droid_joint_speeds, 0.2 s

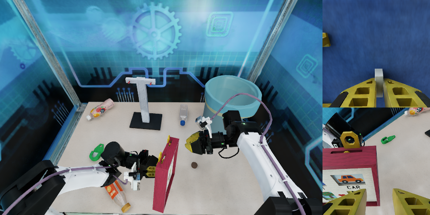R joints -1 85 74 -67 -68 -48, 279 -156 269, 9 93 -37, 85 -26 -46, 28. L joints -39 97 39 68 66 55, 188 -51 238, -27 -96 6, -43 7 -90, 8. Camera -42 -63 807, 69 3 -72, 2 -100 -1

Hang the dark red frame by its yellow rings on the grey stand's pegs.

[0.16, -0.15, -0.28, 0.54, 0.05, 0.45, 0.69, 0.00, 0.01, 0.00, 0.00, 0.00, 0.00, 1.00]
